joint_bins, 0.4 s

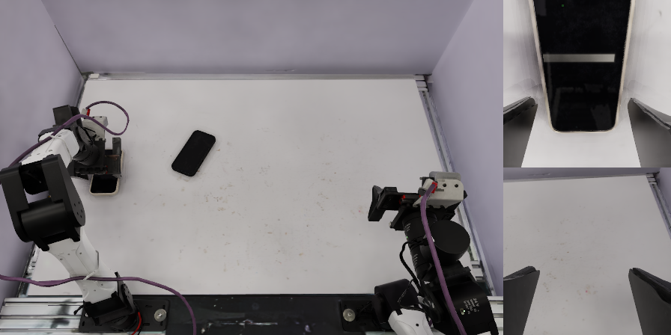R joints 14 14 40 -34 15 6, 194 -295 266, 99 -2 -14, -3 -100 -5, 86. L joints 19 109 74 -35 6 15, 372 422 32, 35 2 -94, 5 -100 0, 86. Camera -153 1 944, 51 0 -86, 0 -100 -1

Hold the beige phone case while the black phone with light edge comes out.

128 128 128 128 128 128 255 128 131 123 136 128 128 255
